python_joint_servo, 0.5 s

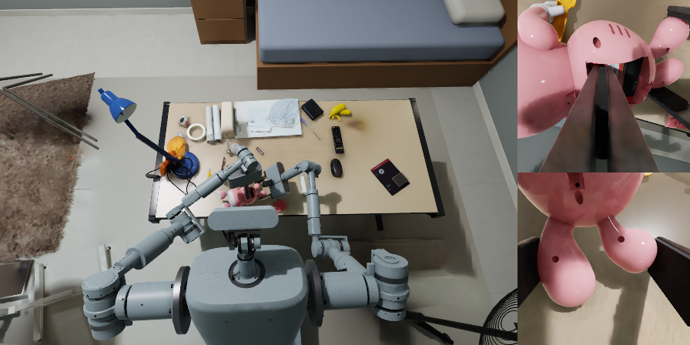R joints 155 -99 -82 -61 28 98 -103, 466 -58 21, -9 64 -76, 98 21 6, 81. L joints -160 -110 143 -65 -29 107 -78, 448 8 87, -21 -1 -98, 29 -95 -5, 0. Camera 23 -27 1402, 36 -2 -93, -5 -100 0
right.servo_j([2.712, -1.727, -1.439, -1.064, 0.495, 1.703, -1.789])
right.gripper.move(0.081)
left.servo_j([-2.788, -1.922, 2.498, -1.141, -0.502, 1.874, -1.359])
left.gripper.move(0.000)

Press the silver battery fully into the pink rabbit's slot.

right.servo_j([2.711, -1.725, -1.439, -1.069, 0.497, 1.707, -1.789])
right.gripper.move(0.088)
left.servo_j([-2.814, -1.942, 2.493, -1.096, -0.511, 1.872, -1.355])
